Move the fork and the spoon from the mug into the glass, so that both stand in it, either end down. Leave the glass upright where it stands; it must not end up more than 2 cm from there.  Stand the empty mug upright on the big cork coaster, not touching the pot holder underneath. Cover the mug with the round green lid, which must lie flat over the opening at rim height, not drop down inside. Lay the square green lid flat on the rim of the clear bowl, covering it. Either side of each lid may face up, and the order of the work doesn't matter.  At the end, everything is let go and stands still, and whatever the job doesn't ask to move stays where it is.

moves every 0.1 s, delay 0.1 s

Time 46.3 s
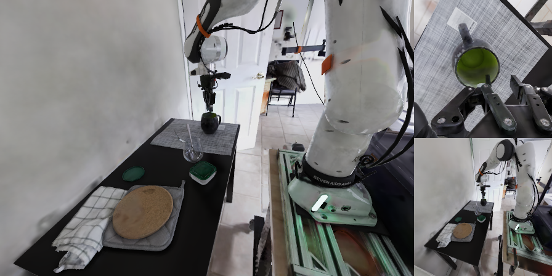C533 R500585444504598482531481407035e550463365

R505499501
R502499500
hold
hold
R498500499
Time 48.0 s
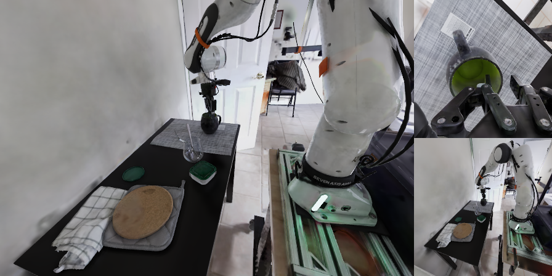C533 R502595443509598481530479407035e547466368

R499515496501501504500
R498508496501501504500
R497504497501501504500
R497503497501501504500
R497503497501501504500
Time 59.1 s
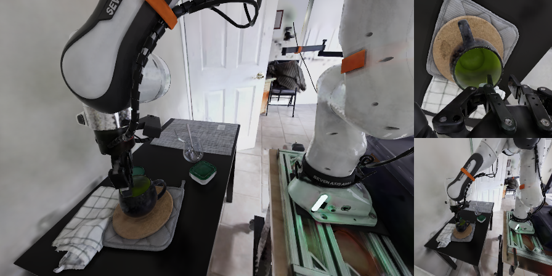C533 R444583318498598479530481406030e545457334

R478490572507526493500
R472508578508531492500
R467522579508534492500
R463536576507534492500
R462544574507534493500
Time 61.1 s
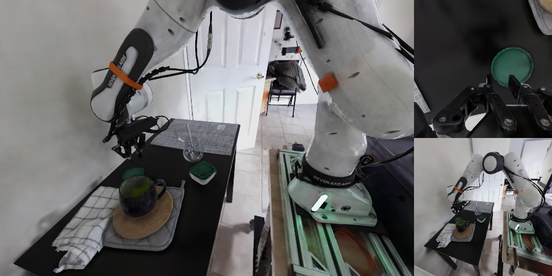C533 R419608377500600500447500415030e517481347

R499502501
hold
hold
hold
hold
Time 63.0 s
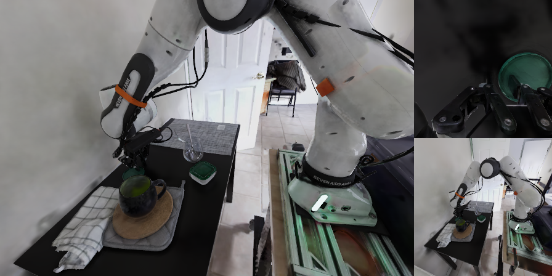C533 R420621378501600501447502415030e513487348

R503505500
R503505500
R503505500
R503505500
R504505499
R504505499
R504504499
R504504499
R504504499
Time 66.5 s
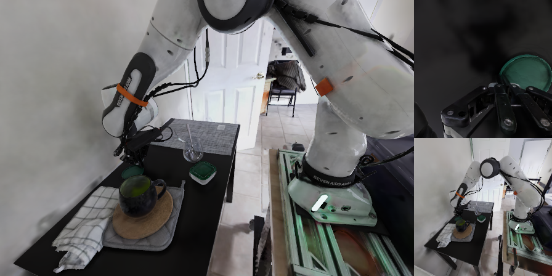C533 R420619379499600501447500415003e514486349

R520410472498500499497
R530405457498500501497
R539406446498501502497
R549418434498501502497
R556428427497502503497
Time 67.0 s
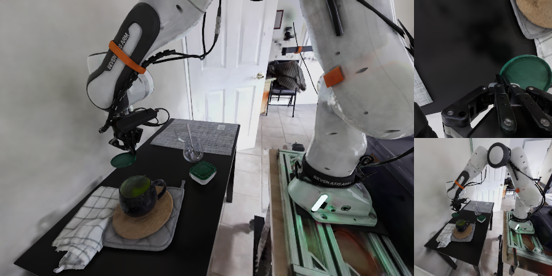C533 R422594370495600500448498414003e526472344

R558445427497502503497
R558458430497502504497
R548476444498502504497
R539489456498503503497
R527494473498503502497
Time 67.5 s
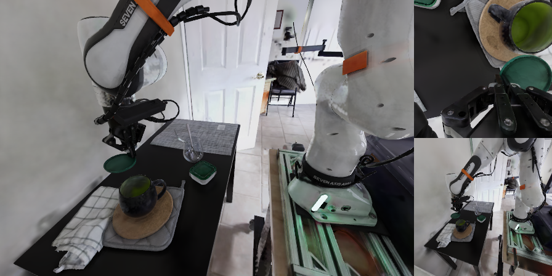C533 R436580347492600498449494414003e544458336

R517494486498503502497
R510491493499503502497
R507488494499503501497
R506487494498503501497
R505486494498503501497
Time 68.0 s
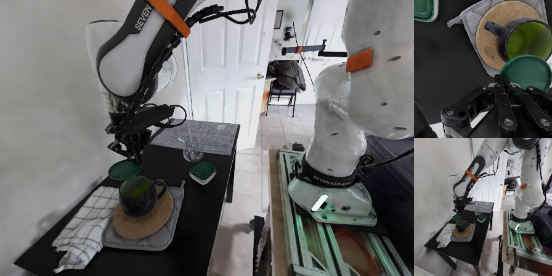C533 R440582343491600498449493414003e548456335

R505488494
R505491495
R505496496
R503499498
R502502500
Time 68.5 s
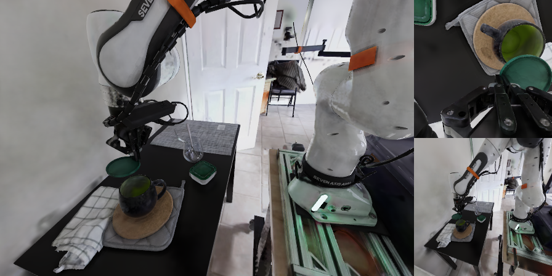C533 R442578341489599497447491416003e551455335

R500502501
R499502502
R498501502
R498501502
R497501501
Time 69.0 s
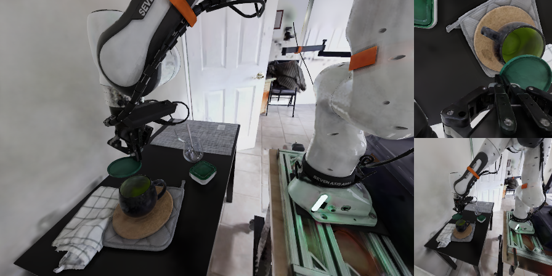C533 R442578341490599496447491416003e552454335

R497501500
R497501500
R497501500
R497501500
R497501500
R504503495
R511504489
R520506483
R528509479
R527510481
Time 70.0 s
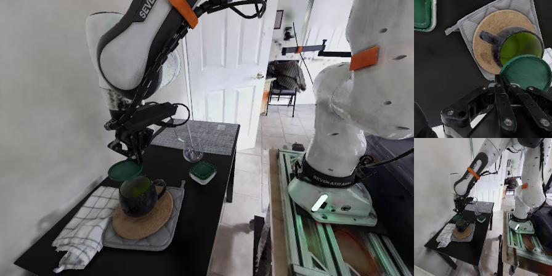C533 R444580339492600496448492415003e551454334

R523509485
R515510491501501503497
R510511495501501503497
R506510497501501503497
R504510497501501503497
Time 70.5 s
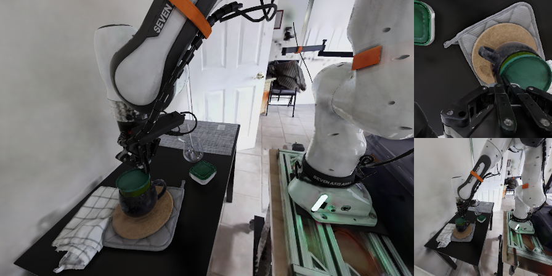C533 R449585335493600496448493415003e552454333

R502510497501501503497
R501511497
R501509497
R501506498
R501503498
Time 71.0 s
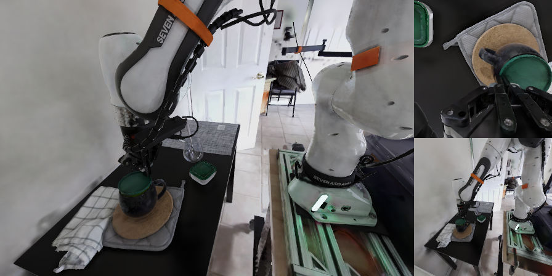C533 R450588335492600496448493415003e551455333

R501502498
R501501498
R501501498
R502501498
R503501500
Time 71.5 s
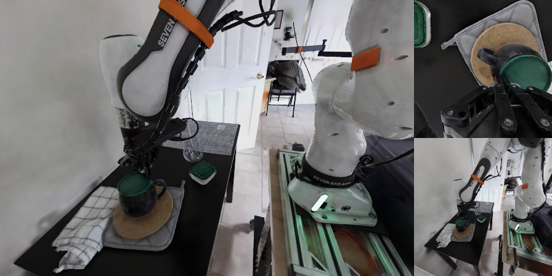C533 R449588334491599496447492415003e551455333

R503500502
R504500502
R504499502
R504499502
R503499502
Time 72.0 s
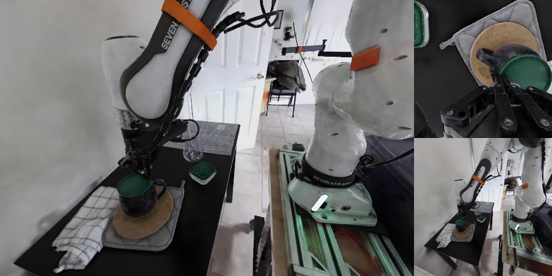C533 R449588334489599497447492415003e551455333

R502499501
hold
hold
R500499500500500500514
R499499500500500500513
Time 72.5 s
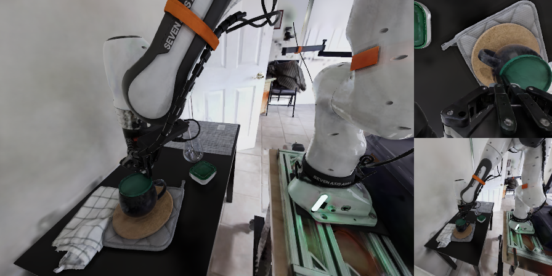C533 R450589334490599497447492415003e551454333

R499499500500500500512
hold
R500489500
R501479500
R505463500
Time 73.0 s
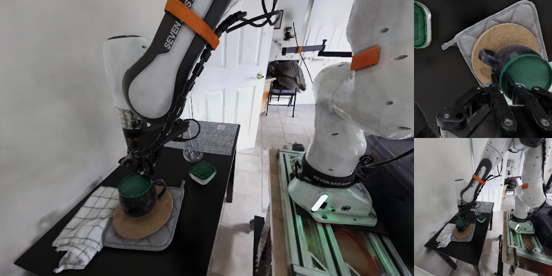C533 R450588334489599497447492415016e553454333

R508449500
R517442496500500499540
R525441492500500500540
R527450491500500500540
R528460490500500500540
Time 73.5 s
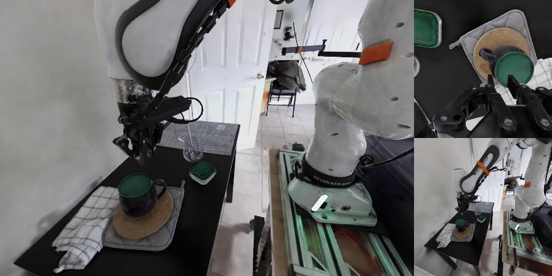C533 R454571333490599497447492415030e565451332

R521476493499500500540
R513488495499500500540
R506496497499500500532
R502500497499500499523
R500501497499500499515
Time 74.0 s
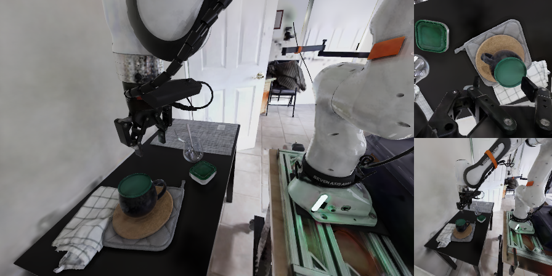C533 R460563332489599498447492415072e576449331

R499500497499500499507
R498500497
R498500497
R498499497
R497499497
R497499497
R497499498
R497499499
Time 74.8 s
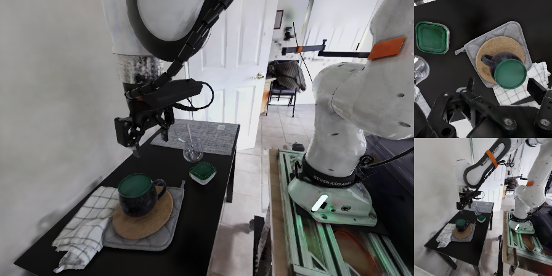C533 R461563331490599498447493415083e576449331

R498500499
R498501499
R498501500
R499502500
hold
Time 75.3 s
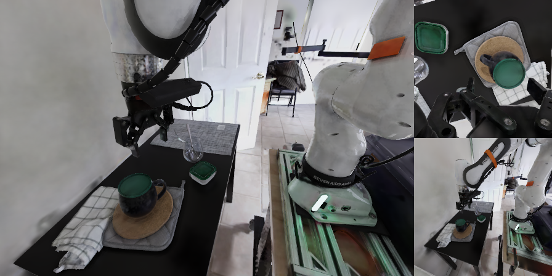C533 R460563331490599497447492416083e576449331

hold
hold
hold
hold
hold
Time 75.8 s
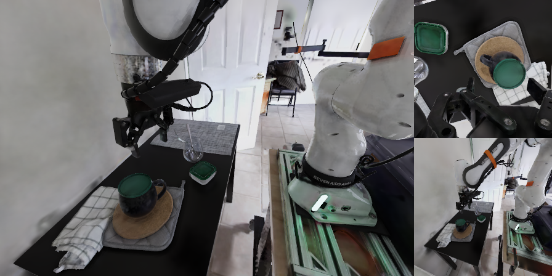C533 R460563331490599497447492416083e575449331

hold
hold
hold
hold
hold
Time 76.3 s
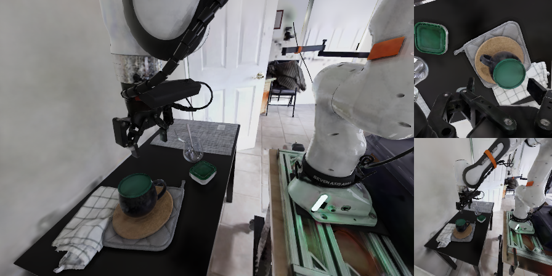C533 R460563331490599497447492416083e575449331

hold
hold
hold
hold
hold
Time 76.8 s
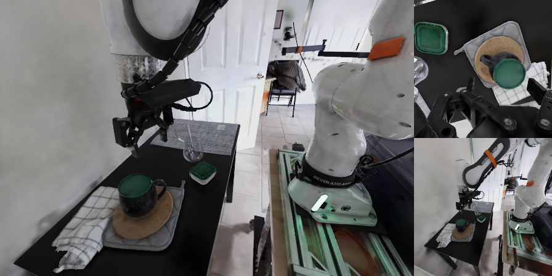C533 R460563331490599497447492416083e575449331

done
